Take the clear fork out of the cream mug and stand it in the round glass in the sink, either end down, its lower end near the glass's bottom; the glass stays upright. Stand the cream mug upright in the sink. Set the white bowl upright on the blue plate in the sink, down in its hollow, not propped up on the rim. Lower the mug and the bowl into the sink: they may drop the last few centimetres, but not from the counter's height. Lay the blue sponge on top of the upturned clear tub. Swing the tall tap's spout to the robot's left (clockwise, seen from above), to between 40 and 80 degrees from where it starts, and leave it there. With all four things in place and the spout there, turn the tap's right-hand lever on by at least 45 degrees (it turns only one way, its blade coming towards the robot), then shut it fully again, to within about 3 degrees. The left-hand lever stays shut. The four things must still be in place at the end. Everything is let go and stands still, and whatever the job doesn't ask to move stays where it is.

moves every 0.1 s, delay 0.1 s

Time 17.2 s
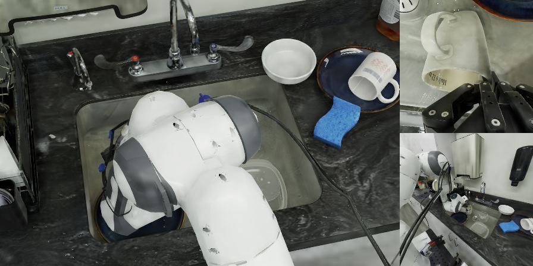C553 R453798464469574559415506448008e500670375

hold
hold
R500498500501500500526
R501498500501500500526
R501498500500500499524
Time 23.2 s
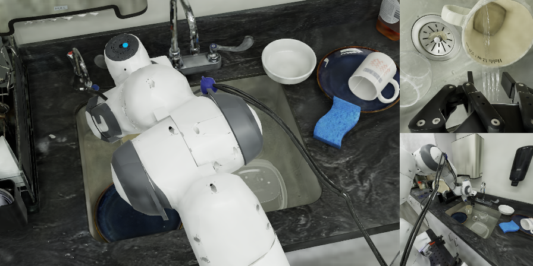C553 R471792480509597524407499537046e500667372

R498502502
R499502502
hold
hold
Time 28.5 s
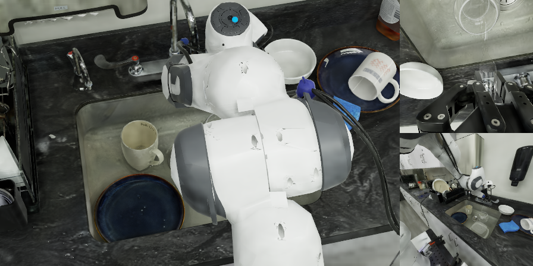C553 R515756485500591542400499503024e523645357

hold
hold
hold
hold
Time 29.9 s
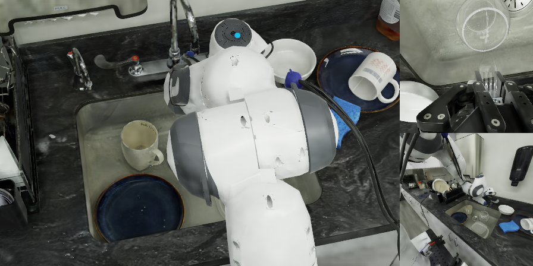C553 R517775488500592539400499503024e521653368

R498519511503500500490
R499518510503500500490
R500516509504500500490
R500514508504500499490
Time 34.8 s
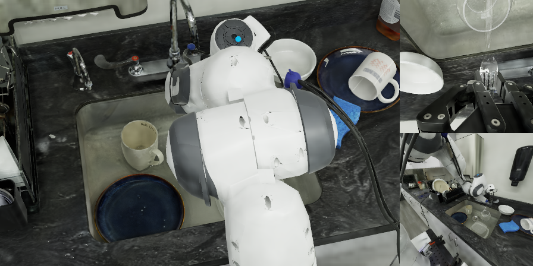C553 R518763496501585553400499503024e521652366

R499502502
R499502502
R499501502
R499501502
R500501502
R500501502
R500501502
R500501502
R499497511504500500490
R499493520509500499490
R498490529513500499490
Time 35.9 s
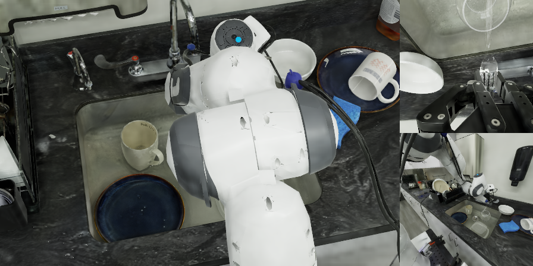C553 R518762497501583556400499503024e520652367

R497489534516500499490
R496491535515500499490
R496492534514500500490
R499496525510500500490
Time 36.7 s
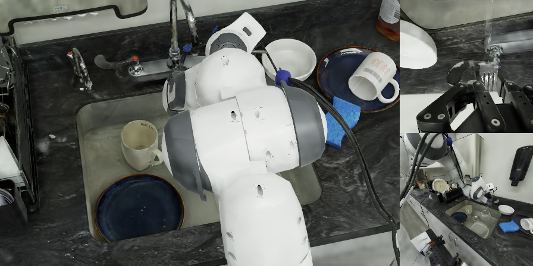C553 R517759507502571570400500502024e518657372

R502530501
R502532499
R503531497
R503530496
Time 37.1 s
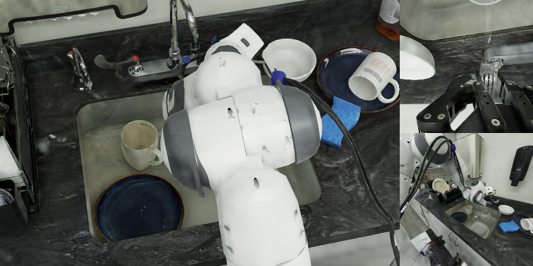C553 R516767506502571570400500502024e518660375

R503528495
R503519496
R503517496
R503515496
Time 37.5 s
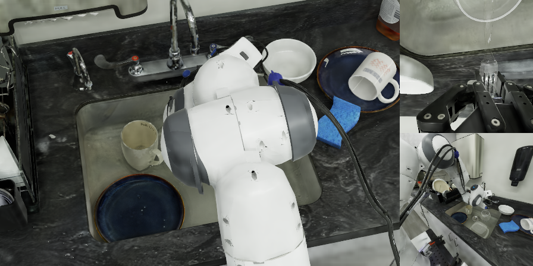C553 R516775504502571570400500503024e517664378

R503515496
R504512497
R504511497
R504510498
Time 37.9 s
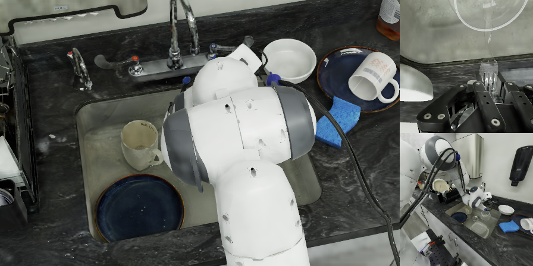C553 R516778503502571570400500503024e517666379

R503510497
R503510497
R503511497
R503509498
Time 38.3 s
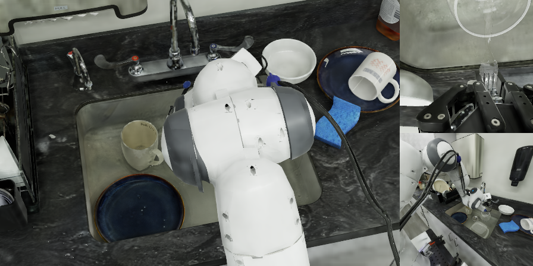C553 R516781502502571570400500503024e517667380

R503506499
R503503500
R503502500
R503501500
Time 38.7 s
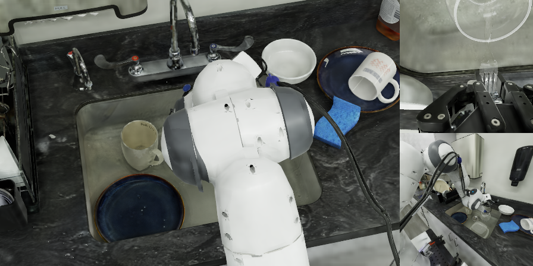C553 R516782502502571570400500503024e517668381

R503501500
R502501500
hold
hold
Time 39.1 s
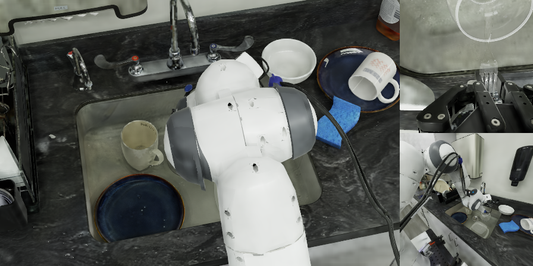C553 R517782502502571571400499504024e518668381

hold
hold
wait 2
R500500492
R500500485
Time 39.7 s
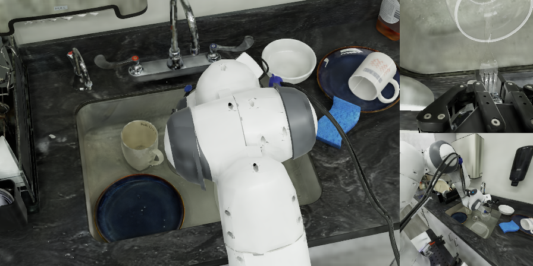C553 R517783502502570571400499503024e518668381

R499500480
R499499476
R498496477
R498493478
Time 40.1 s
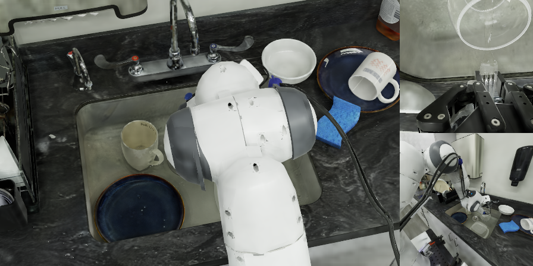C553 R517785497502570571400500503024e518667381

R498492479
R497491480
R497492480
R497492479
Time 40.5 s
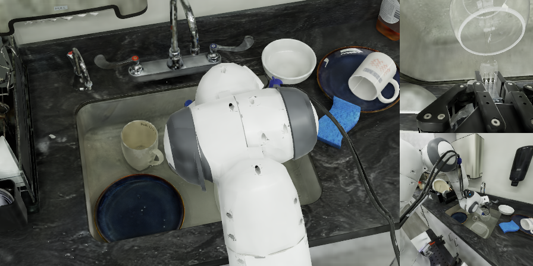C553 R517784493502570572400500503024e518666380

R498493480
R498493481
R499493483
R499493484
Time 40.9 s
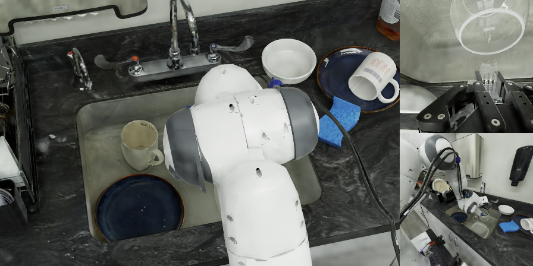C553 R517784490502570571400500502024e518664378

R499493484
R499493485
R499494488
R499494491
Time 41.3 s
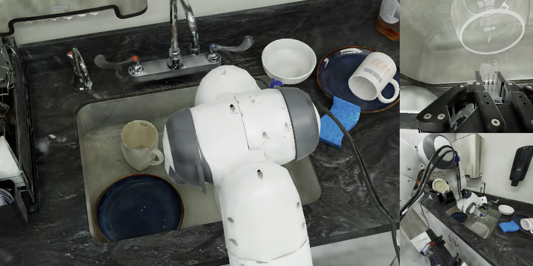C553 R517784487501570571400500502024e518663377

R499493493
R499493494
R499493494
R499494495
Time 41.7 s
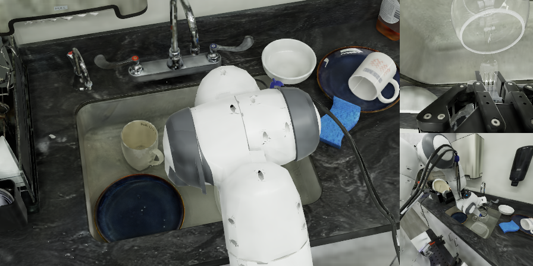C553 R517783486501570571400500502024e518662377

R500496496
R501498498
R502501499
R503502500
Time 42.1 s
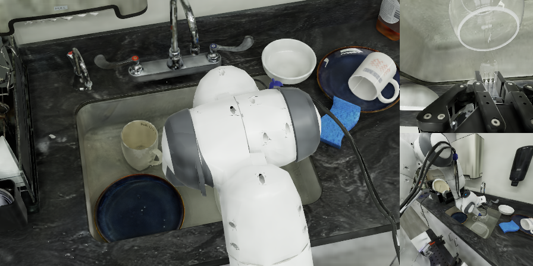C553 R516782485501570571400499503024e518661375

R503502501
R502502501
hold
R499501502
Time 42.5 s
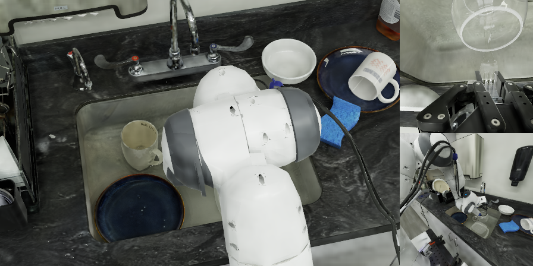C553 R517782485502571571400500503024e518661375

R498500502
R499500502
R499500502
R500500502
R500500502
R500503509499500501490
R499506515
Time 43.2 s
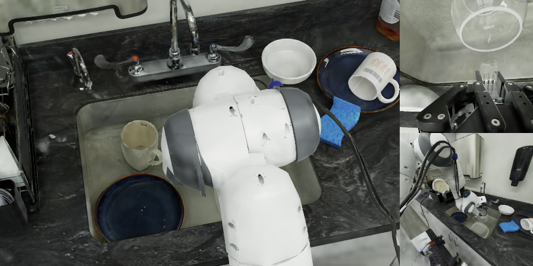C553 R517783485502571570400500503024e518661375

R499506516498500501490
R500509518
R502512517499500500490
R503514516
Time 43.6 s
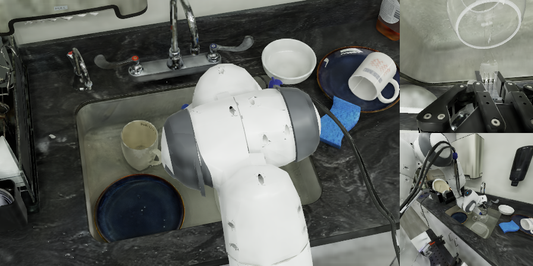C553 R515782488501573569400499503024e518661376

R503514514499500500490
R503514513
R503514513
R502514513499500500490
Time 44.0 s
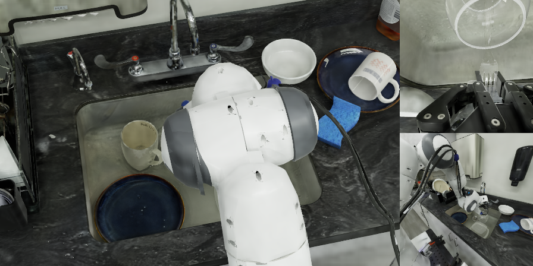C553 R516784490502574568400499503024e518663377

R502514513
R502513511
R502510509
R503509507
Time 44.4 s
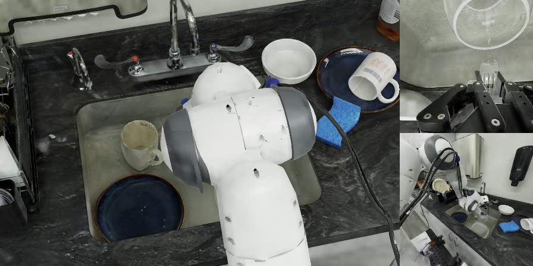C553 R515786492502574567400499503024e517665378

R503508506
R503507505
R503507505
R502507504
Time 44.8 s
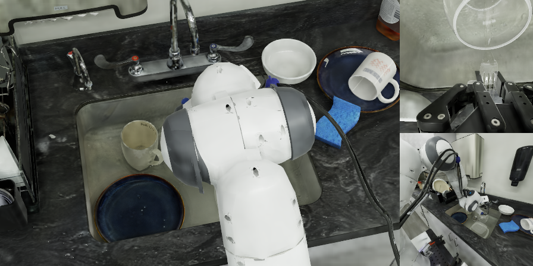C553 R516787493502574567400500503024e517666379

R501505503
R499503502
R497500501
R497498500
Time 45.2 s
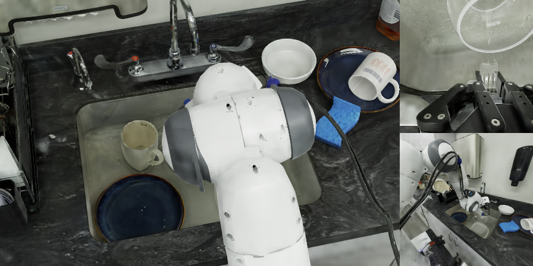C553 R517789494502575567400500503024e518667380

R497497500
R499498499
R500498499
hold
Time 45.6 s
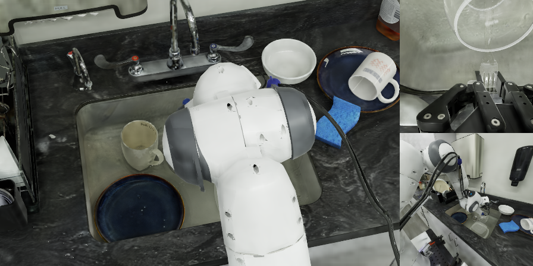C553 R516788494502574567400500503024e518667380

hold
R500500498
R500500498
R500500498
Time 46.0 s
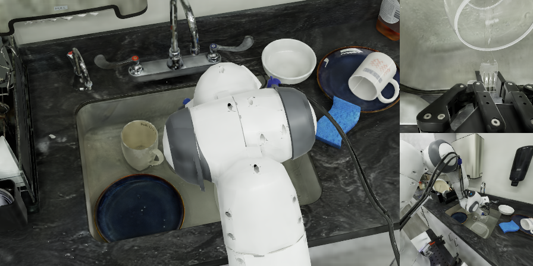C553 R516788494502574567400499503024e518667380

R500500498499500500514
R500500497499500500512
R500499497499500500512
R500499497499500500505
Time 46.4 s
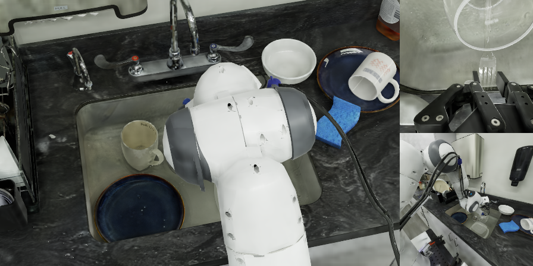C553 R516788494502574567400499503036e518667380

R503486492499500501500
R505474486499501502500
R516465485499503505500
R526461486498505508500
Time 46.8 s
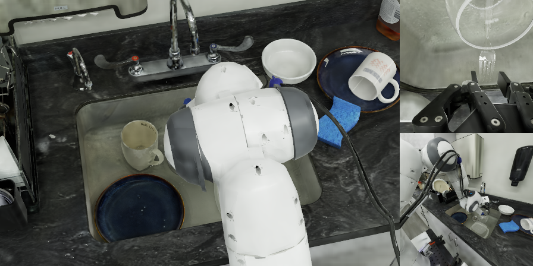C553 R517785493501574568400498504036e521664379

R536465490497507510500
R544471494495508512500
R546476497494509512500
R546480499494509512500
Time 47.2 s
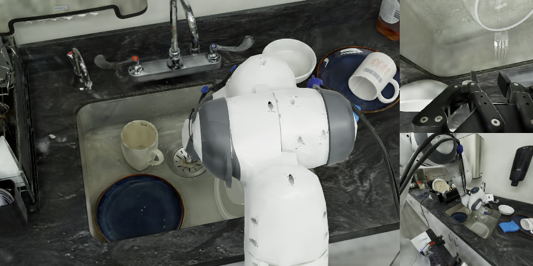C553 R529775493498575566402487512036e533657374

R544482501493510512500
R541482503492511511500
R541482506491512511500
R540481508490513510500
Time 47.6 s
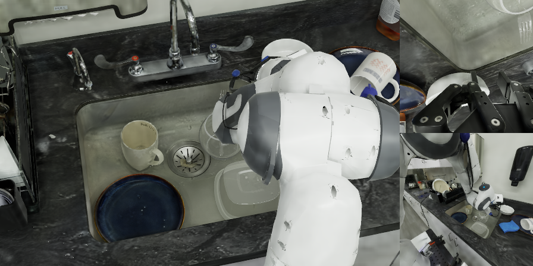C553 R544771493497579562406478524036e545654370

R540481509489514510500
R539482509488515509500
R526487508491511507500
R522488507491510507500
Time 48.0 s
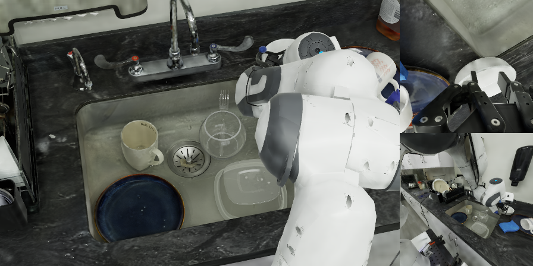C553 R556765495499584554411474538036e550652367

R520491506491510506500
R522492505491510506500
R519491506492508505500
R515492506493507504500
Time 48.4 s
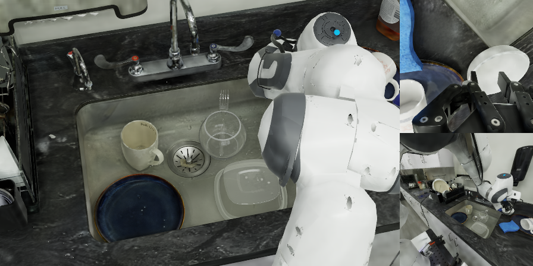C553 R563763496500588548416474548036e551652367

R511494506494506504500
R509496506494506503500
R507497506495505503500
R506498506495505503500
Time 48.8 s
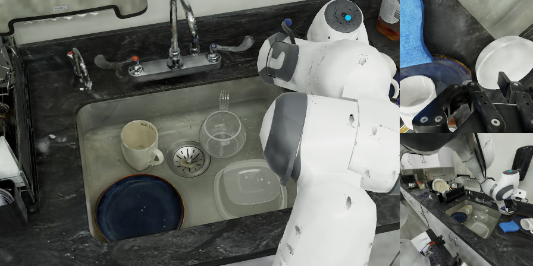C553 R567761496500590543419475553036e551652367

R505498506495504503500
R505499507495504503500
R503500507496503502500
R500502508498502502500
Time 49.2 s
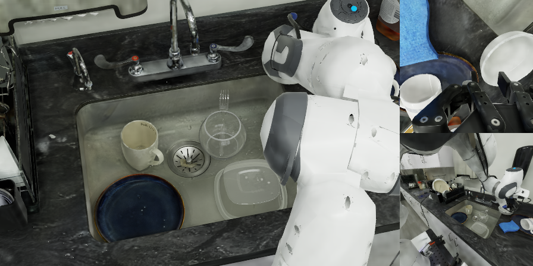C553 R570760496500592540421475557036e551652367

R498503508
R497504507
R497504507
R497504507
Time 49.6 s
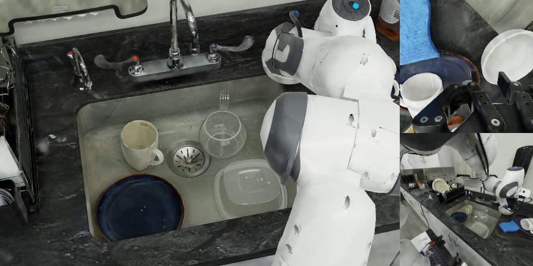C553 R570760496501592540422475557036e551652367

R497503507
R498502505
R499501503
hold
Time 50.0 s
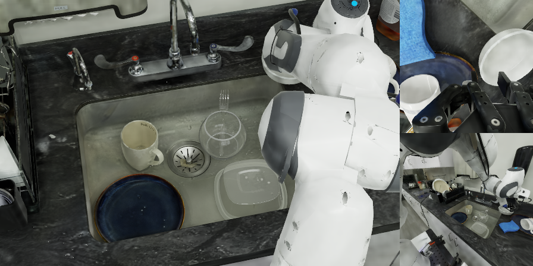C553 R569760498500592539423475558036e551653369

hold
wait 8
R500508502
R500517506
R501525510
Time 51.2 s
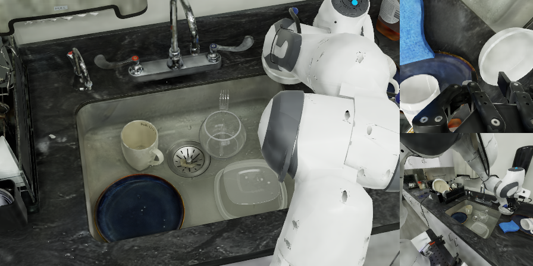C553 R569761498499592539423475558036e551654370

R501530514
R502523515
R503521517
R504519518
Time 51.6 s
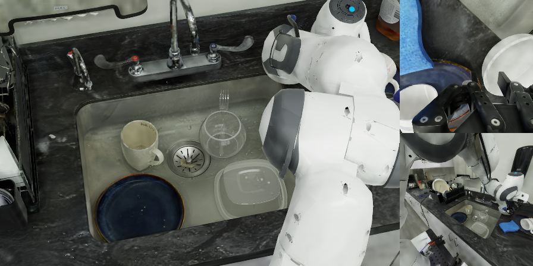C553 R569769499499593537423475559036e552658373

R504517517
R504514516
R503512515
R503511514
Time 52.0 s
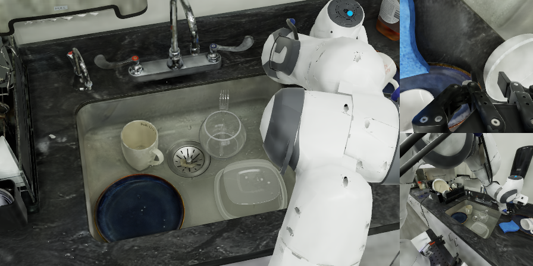C553 R569773501498593537423475559036e552661376

R503510513
R503511513
R503511513
R504510512
